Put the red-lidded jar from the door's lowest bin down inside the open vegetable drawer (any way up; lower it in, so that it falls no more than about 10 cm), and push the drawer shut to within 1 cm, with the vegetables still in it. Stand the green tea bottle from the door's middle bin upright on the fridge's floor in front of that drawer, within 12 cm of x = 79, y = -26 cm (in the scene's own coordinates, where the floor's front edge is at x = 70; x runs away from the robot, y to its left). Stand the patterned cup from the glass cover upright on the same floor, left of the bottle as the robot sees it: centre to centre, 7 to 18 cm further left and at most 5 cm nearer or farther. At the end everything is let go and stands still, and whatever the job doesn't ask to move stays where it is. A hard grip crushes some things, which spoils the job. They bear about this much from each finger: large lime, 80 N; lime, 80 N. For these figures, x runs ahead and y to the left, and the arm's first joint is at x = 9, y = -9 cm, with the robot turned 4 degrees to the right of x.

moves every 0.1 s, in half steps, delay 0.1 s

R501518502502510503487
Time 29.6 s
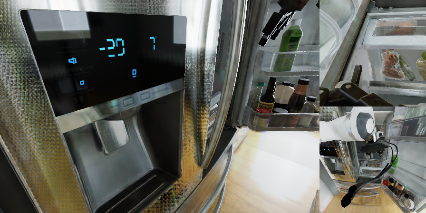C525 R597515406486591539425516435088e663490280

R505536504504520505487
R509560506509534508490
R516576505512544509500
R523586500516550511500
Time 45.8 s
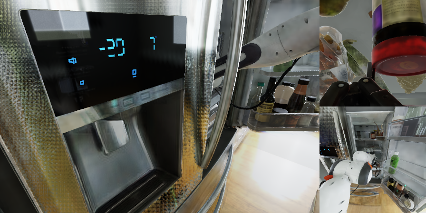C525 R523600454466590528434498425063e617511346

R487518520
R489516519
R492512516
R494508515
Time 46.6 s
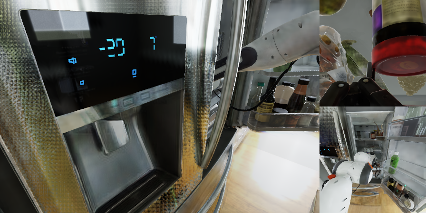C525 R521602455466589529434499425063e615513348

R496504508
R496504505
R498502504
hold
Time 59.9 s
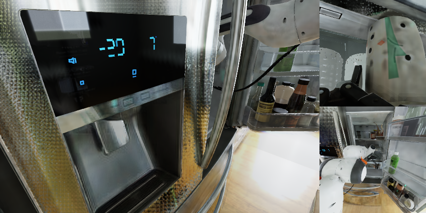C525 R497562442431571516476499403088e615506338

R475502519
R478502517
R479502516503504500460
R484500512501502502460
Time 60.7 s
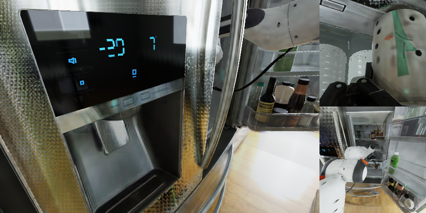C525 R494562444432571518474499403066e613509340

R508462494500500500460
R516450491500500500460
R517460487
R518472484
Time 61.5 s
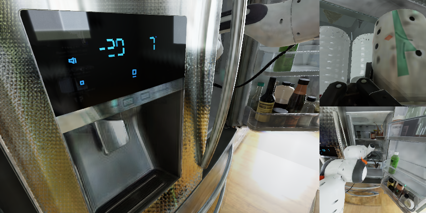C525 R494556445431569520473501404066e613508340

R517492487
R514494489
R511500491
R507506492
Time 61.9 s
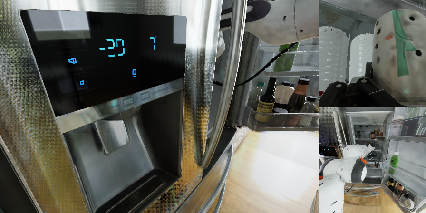C525 R496555444431570519474500404066e614507339

R504508495
R502506499
hold
hold
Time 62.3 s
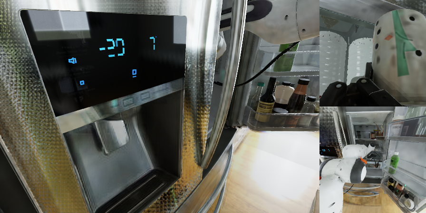C525 R497556443432571518474499403066e615506338

R498496504
R497496502
R497498502
R497498502
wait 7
R524500492
R549500482500504500490
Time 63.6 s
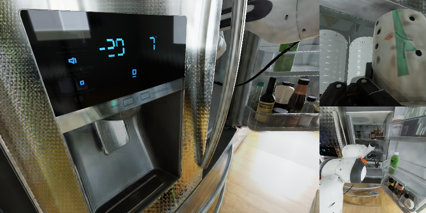C525 R496555443432571519474500404066e615506338

R575502470500506500490
R595500460498506501490
R608498450498506501490
R587498456
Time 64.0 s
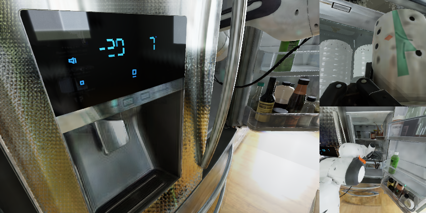C525 R504555441433571521470500405066e619502334

R583518454500502500490
R578536453501502502490
R582552452501504502490
R564542461
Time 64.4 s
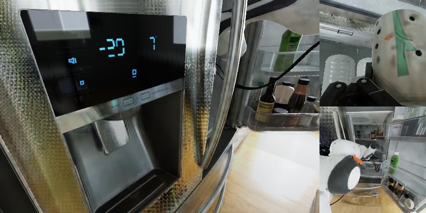C525 R516559436434571524466500406066e625495326

R547554466
R531564471
R523580475
R515566481
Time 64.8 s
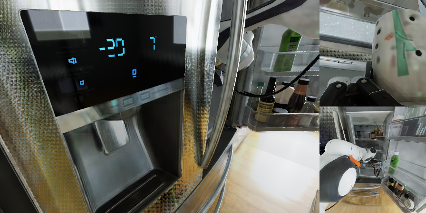C525 R522568432434571524465499406066e627494323

R509568486
R503572490
R498586494
R497572500
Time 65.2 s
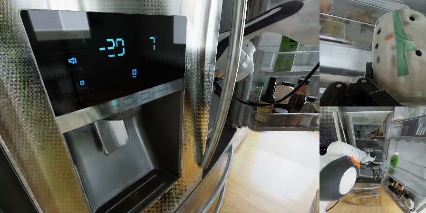C525 R524579429434571524465500406066e626494323

R495576504
R494578505
R494586505
R494592505
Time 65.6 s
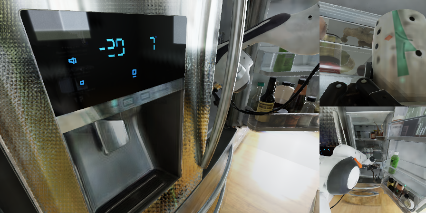C525 R524591428434572524465500406066e624497327

R493590508
R493578510
R491562512
R490546513
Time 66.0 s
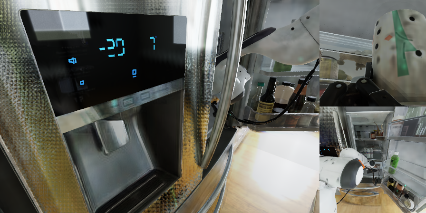C525 R524603427435572524465500406066e621499331

R487532515
R486524518502500506490
R485520519502500506490
R486516518502500506490
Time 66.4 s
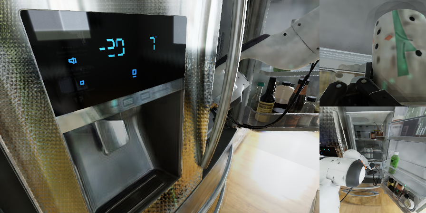C525 R525609427435573523465499406066e620501334

R485516517502500506490
R485516517504500505490
R485516517504500505490
R485512517
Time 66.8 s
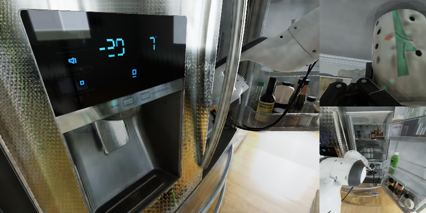C525 R525612427435572524465500406066e619502336

R488508517502498506490
R488502517502498506490
R488500517
R487500515
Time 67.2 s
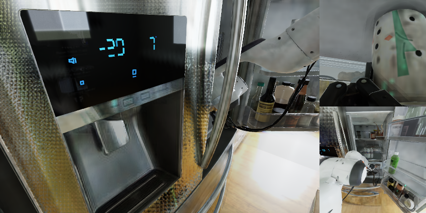C525 R525613427435572524465500406066e619503337

R485500514
R489502511
R492502509
R495500504
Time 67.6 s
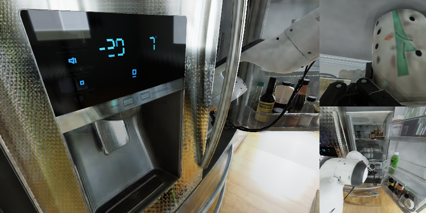C525 R523613429434571524466500406066e619504338

hold
R499502496
R499502496
R499502496
R499502496
R499502496
R501502494
R502502496
hold
R502500496500500500522
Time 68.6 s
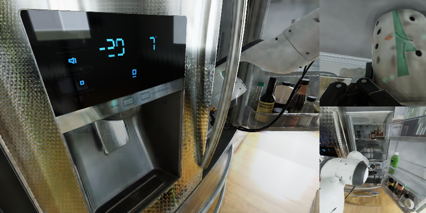C525 R523613429433570524466500406066e619504339

R502500496500500500522
R520482490499500498522
R539462485499500498516
R571428474499502498508
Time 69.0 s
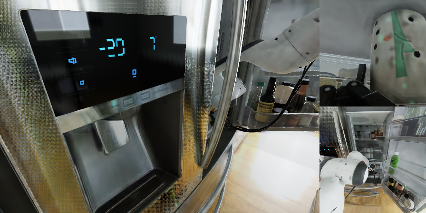C525 R523613429433570524466499406088e620503337

R598398463
R617376448500510497500
R595400450500510497500
R598402437499514498500
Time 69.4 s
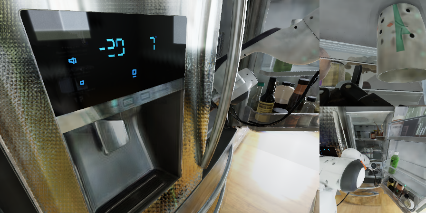C525 R534600427433569526464500407088e626496328

R602404429498524497500
R614396425498532497500
R624384422499540498500
R599410439500532497500
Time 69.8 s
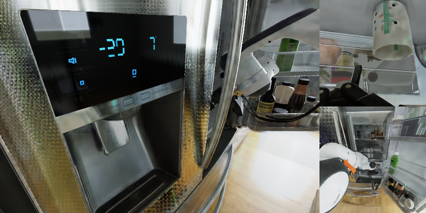C525 R545587420436570533453499412088e634490311

R603408437503534498500
R608406440503538498500
R618394440503546498500
R624380438504548499500
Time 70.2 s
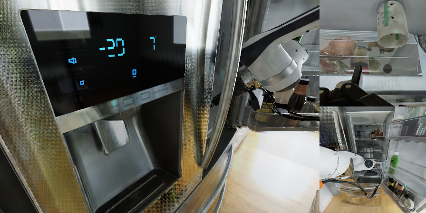C525 R556576413441570541442498419088e641487294

R598408450506538498500
R600408446506538501500
R605406450504540499500
R618392453504546499500
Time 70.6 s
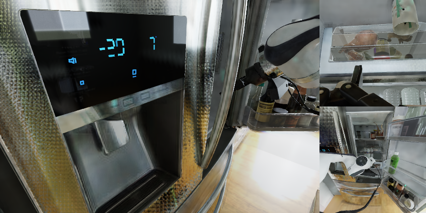C525 R570560407450569553426499432088e645492269

R624378455506550501500
R629374454508552501500
R628374457510552500500
R626376461510552500500
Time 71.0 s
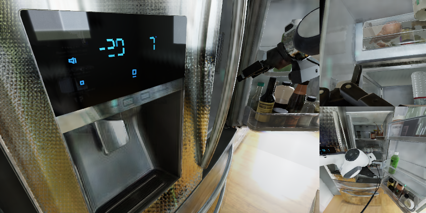C525 R583544403460567562415499447088e641501252

R626376467510554500500
R621372470508554501500
R620368479508552501500
R620364486510552503500
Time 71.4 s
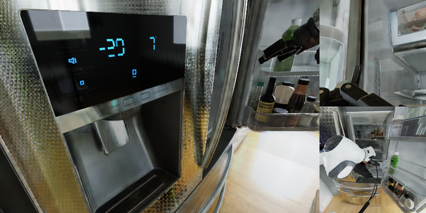C525 R602525399479564573404501471088e631514239

R623370506510550503500
R624378524510550503500
R602406535508540501500
R579432538507530502500
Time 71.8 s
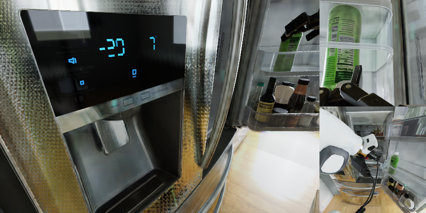C525 R619509401495560580400501493088e622517239

R554452537504520502500
R540462532504516502500
R533464530504514502500
R528462527506512501500
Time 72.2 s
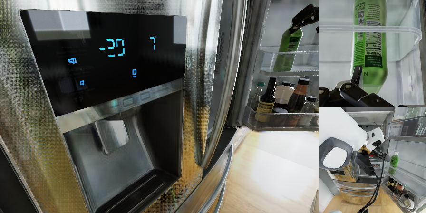C525 R625506405500560580400501500088e618515243

R527462525508512501500
R525462523508510501500
R524464522508510501500
R524466522507510500500
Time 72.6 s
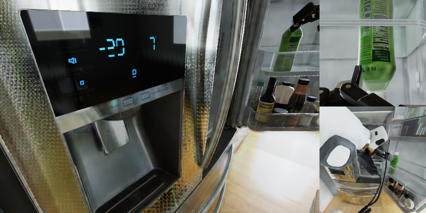C525 R627505407501560580400500502088e618513245

R522466519507510500500
R519468515506510501500
R514470512506508501500
R513472510506508501500
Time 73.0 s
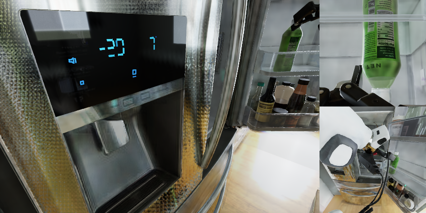C525 R629504408502559580400500503088e617512246

R512472509506508501500
R512472509506508501500
R510476507504506499500
R506486505
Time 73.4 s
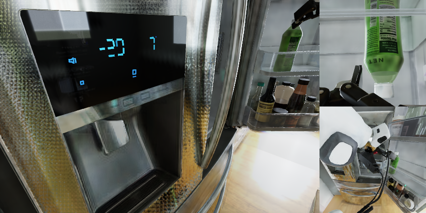C525 R630502409504558581400500505088e617512247

R504494502
R501498502
hold
hold
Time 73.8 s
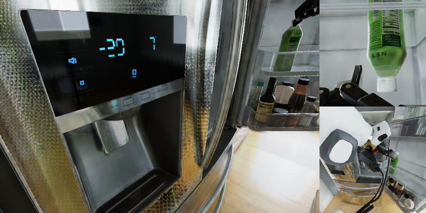C525 R630501410505557582400500506088e617511248

hold
R506508511
R511516524
R517528542
R520538555
R515552569
R511560577
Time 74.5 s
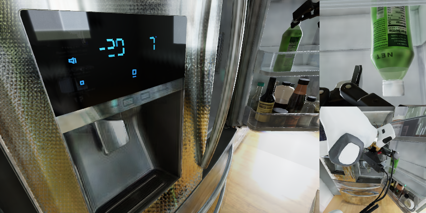C525 R633504417505557582400499507088e619507252

R506554564
R503552560
R503548556
R500542550
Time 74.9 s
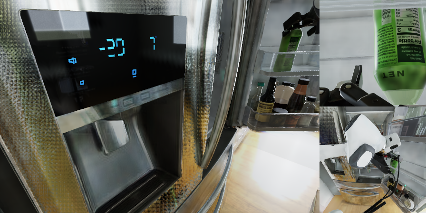C525 R634510426505558582400499507088e620502259

R500538543
R500528530
R497520520
R497510510
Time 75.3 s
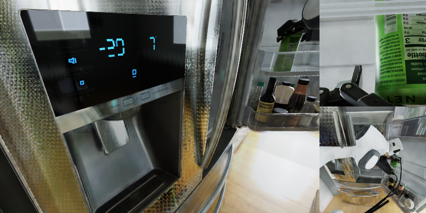C525 R635516433505558581400498508088e622498264

R495504504
R496500498
R495500496
R495500496502498496460
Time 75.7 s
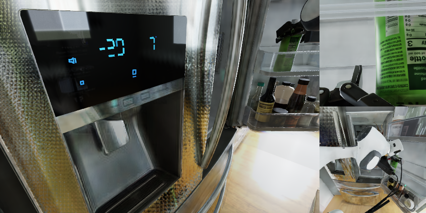C525 R635516433505558582400499507088e622498265

R498500497500498497460
R498500497502498499460
R499498496500500500460
R499476496503500500460
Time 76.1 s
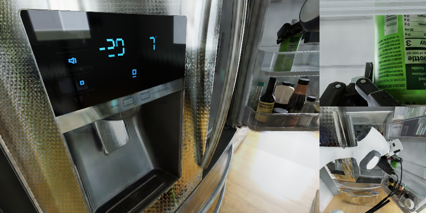C525 R634516433505557582400500506062e622498265

R499454498506500501460
R498436491516500501460
R499418486526500501460
R499414478536500500460
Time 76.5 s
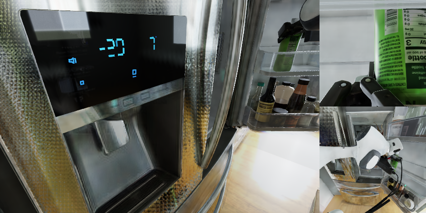C525 R634514433505555583400500506059e621498265

R500418470540500500490
R498436461541498501490
R496450455541498501490
R496456452541498501490
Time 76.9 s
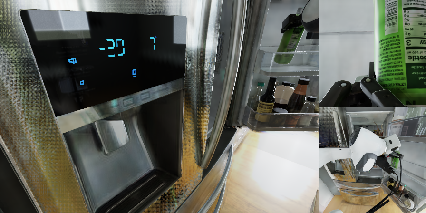C525 R634504432507540592400500507059e621500261

R496458452541498501490
R497452444541498501490
R497446437541496501490
R496428425534496502490
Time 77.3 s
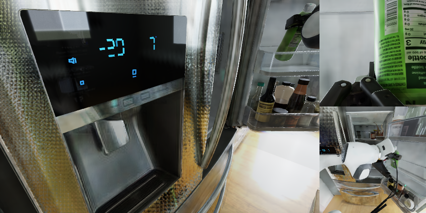C525 R634501427507521597400500508059e624502256

R494412419525496503490
R494404406515496503490
R494404396512496503490
R494428416507496502490
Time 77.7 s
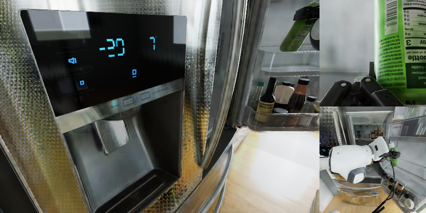C525 R634490417507510599400500507059e626507248

R497452440505498504490
R500474464
R505486481
R506488488
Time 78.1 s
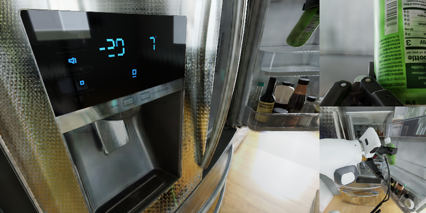C525 R633486410507509599400501506059e625513241

R504484492
R503482490
R501484492
R496486495
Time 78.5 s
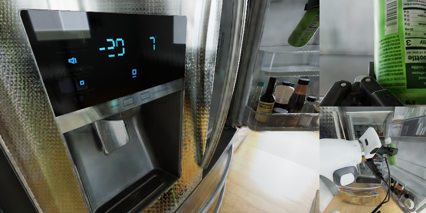C525 R634486409507508599400499507059e625514241

R493490498
R493494500
R495498504
R495500504
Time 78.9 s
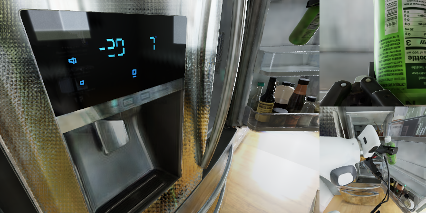C525 R634484409506508599400498507059e625515240

R498502504
R498502504
R496500478494498499490
R496498452490498500490
R477506430484492499490
R462512414481486495490
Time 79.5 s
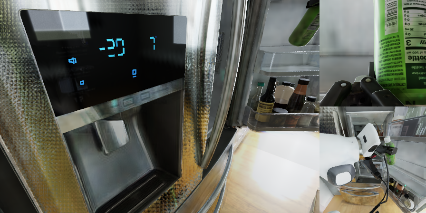C525 R632485406504514599400497504059e625518237

R458518419482486493490
R445532439481480492490
R437544457480476493490
R442548477481476492490
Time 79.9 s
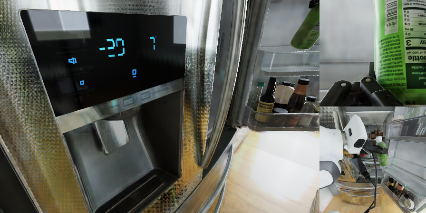C525 R623488395494524597400499494059e628525230

R439552486480474490490
R436552489479472489490
R441548492480474490490
R436548499480472490490
